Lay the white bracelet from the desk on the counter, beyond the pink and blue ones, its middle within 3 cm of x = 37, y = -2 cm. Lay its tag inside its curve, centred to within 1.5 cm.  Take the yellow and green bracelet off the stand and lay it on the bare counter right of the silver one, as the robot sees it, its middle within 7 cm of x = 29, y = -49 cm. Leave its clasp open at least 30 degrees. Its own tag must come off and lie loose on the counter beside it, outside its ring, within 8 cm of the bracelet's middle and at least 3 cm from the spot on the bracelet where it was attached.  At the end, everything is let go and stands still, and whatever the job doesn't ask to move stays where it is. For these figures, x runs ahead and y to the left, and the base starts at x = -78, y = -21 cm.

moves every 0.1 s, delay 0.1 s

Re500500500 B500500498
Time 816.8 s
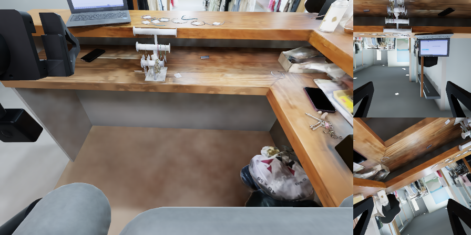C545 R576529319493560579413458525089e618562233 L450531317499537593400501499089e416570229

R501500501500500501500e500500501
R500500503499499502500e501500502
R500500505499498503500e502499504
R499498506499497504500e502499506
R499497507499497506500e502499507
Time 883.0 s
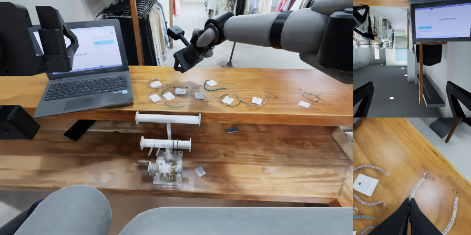C545 R497587402451574546568499574002e560521308 L452525317499537593400501499089e417564228

R499517498
R501508499
R499502499
R499502498
R499502498
R499502499
hold
R498501498
R499501499
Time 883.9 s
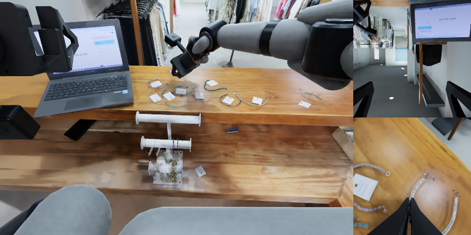C545 R497591401451575545568501574002e557523308 L452525317499537593400501499089e417564228

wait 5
R501504498
R503509496
R505512498
R504509500
R503503502
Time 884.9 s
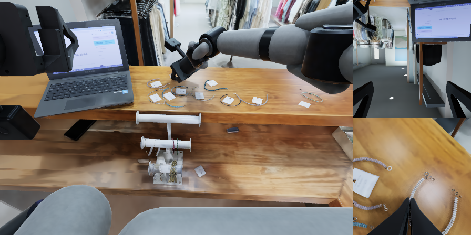C545 R496595400450575544567502575002e558525309 L452525317499537593400501499089e417564228

R503501501
R503501501
R503501501
R503501500
R503501500
R503500500
R502500500
hold
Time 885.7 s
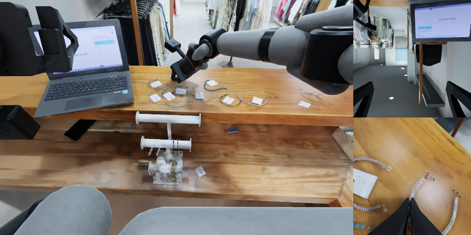C545 R496595400450574544567501574002e558525309 L452525317499537593400501499089e417564228

hold
R501500500500500500514
R502500500500500500509
R501500499500500500506
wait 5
R501489500
R501477500
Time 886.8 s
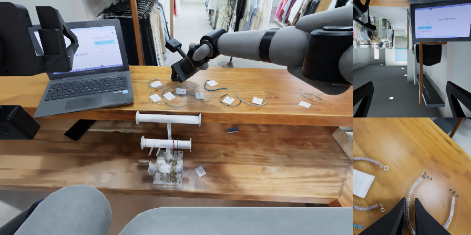C545 R497595400450574545568501574011e562524308 L452525317499537593400501499089e417564228

R512471484500500501500
R520467470503499502500
R535476459504500502500
R542481458505501503500
R543483455504501503500
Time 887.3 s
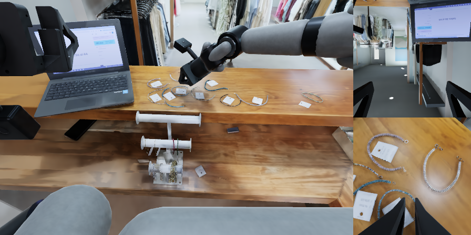C545 R509589382448574543566502575011e579516299 L452525317499537593400501499089e417564228

R540482455504500503500
R538480455505500503500
R538482455506501503500
R538482455506500502500
R538482455506500502500
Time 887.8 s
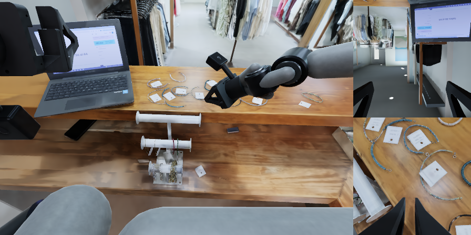C545 R529588354445570545566503575011e601507277 L452525317499537593400501499089e417564228

R536484456506500503500
R534489454506499503500
R525509459506501503500
R515526466507502504500
R499544476505502504500
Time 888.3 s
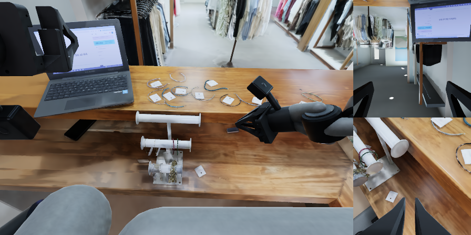C545 R544593331442564551567501574011e610507258 L452525317500537593400501499089e417564228

R490554484504503504500
R482557490504502504500
R482560488503502504500e501558543
R474553492503503503500e511576518
R470546497503506503500
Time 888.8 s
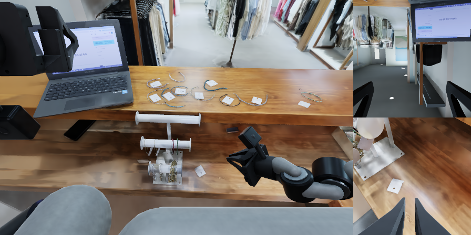C545 R538622325442558558571500571011e613529269 L452525317499537593400501499089e417564228

R470542496501509502500e521632436
R474550494500512500500e503643419
R483551494500513497500e491629421
R488550491500513495500e481615423
R498542490500512495500e481585435
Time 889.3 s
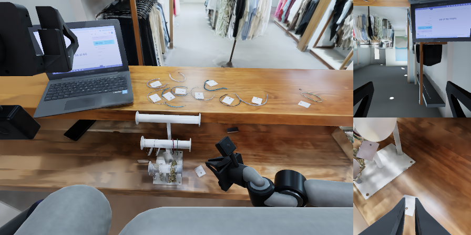C545 R525631326443554562574503567011e616561260 L452525317499537593400501499089e417564228

R501528490499509496500e484554451
R502514492499506498500e490524474
hold
R501491511504501500500
R502491511503501500500
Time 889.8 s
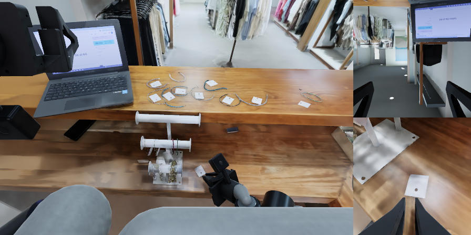C545 R525641321449557564579502561011e612578246 L452525317499537593400501499089e417564228

R502491511503501500500
R501493508
R500495505
R500497503
R500498502
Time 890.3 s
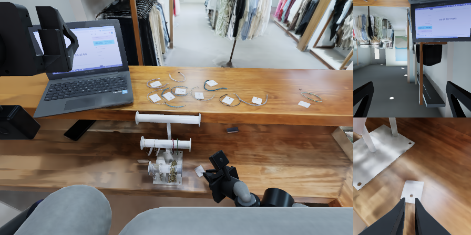C545 R525639323450556566580501560011e612579246 L452525317499537593400501499089e417564228

R501499501
hold
hold
R498502504500504500537
R495505508500509500538
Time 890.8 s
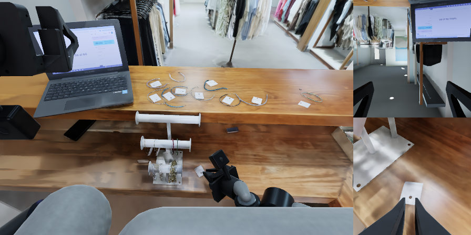C545 R526639326452555568581499559024e608582244 L452525317499537593400501499089e417564228

R488508506499512502525
R486510504498513502506
R490510507499510501500e457531473
R492510507499506502500e467520483
R495512502
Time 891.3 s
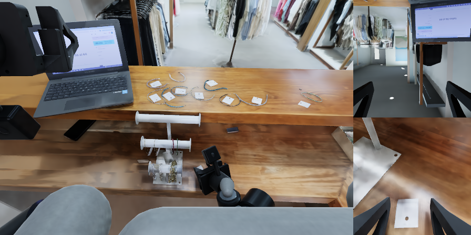C545 R521641331463554576590500544048e594597233 L452525317499537593400501499089e417564228

R497511498
R498507497e490504491
R498503497e491503491
R498503496
R498502497
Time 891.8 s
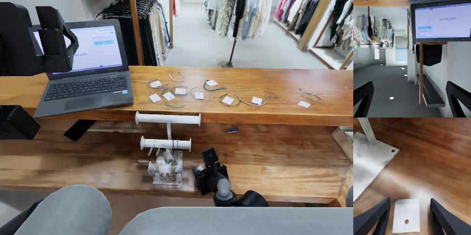C545 R521644331464555576590500543048e589600230 L452525317499537593400501499089e417564228

R498502497
R498502497
R499501497
R499500498
R499501498
R499501498
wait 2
R500499500500500500495
R500499500500500500495
R500500500500500500492
R500499500500500500492
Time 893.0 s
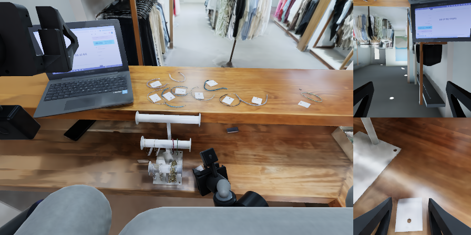C545 R521644331463555575590501543041e589600230 L452525317499537593400501499089e417564228

R500498500500500500492
R500498501500500500492
R501499501500500500492
R501498501500500500492
R500498501500500500492
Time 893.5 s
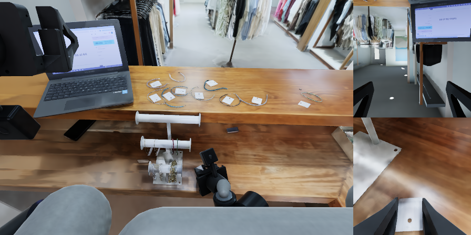C545 R521644331463555575590501543028e589600230 L452525317499537593400501499089e417564228

R500498501500500500495
R500499500500500500495
R500499500500500500506
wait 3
R504490496500499500500
R508481492500497500500
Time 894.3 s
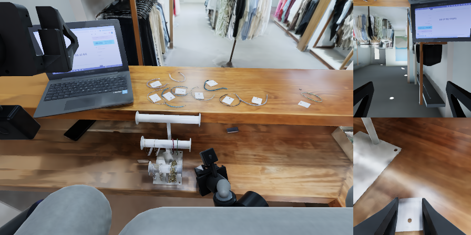C545 R521644330463555575590501544028e594595232 L452525317499537593400501499089e417564228

R523469488500487500500
R534465484500479499500e595409552
R537454490502478497500
R541443498501481497500e564350577
R542431514503487495500e532361551
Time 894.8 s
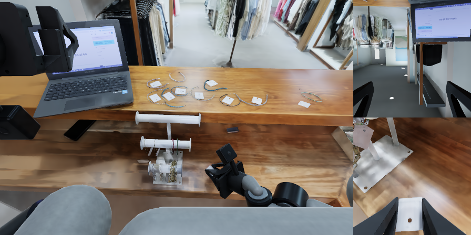C545 R531627323442555560575505566028e616565245 L452525317499537593400501499089e417564228

R533426522504493496500e508385523
R520425524504496498500e496411502
R514426524504496499500
R507433533504497499500
R499443537502498499500
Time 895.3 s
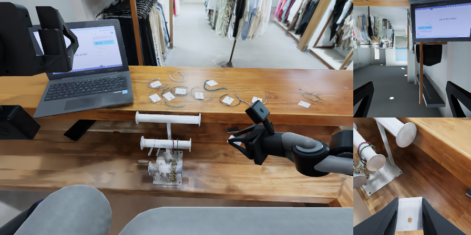C545 R542595333440557556569502572028e621525257 L452525317499537593400501499089e417564228

R482460546
R471474553
R466489555e486531553
R462489556502500502500e477524555
R461486558503500501500
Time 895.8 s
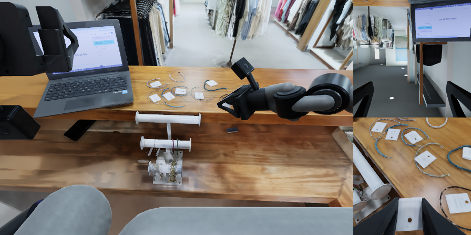C545 R531586358440557555568501573028e616531272 L452525317499537593400501499089e417564228

R459485558503499502500
R462491555
R462492554501500501500
R462490553
R461489551
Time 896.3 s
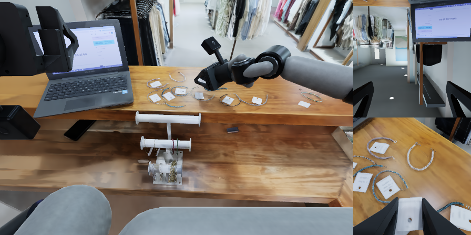C545 R515583387440556557570501572028e599542294 L452525317499537593400501499089e417564228

R468496542
R474501533
R484508517
R492510506
R497506501
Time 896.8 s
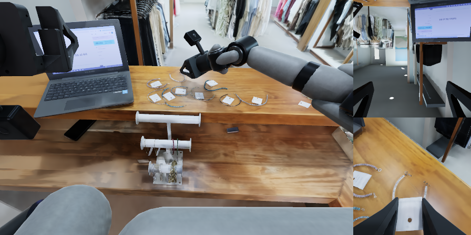C545 R506585401440555558569500572028e584545304 L452525317499537593400501499089e417564228

R497503500e499497500
R498500500e499495501
R499497501
R498493502
R498494501
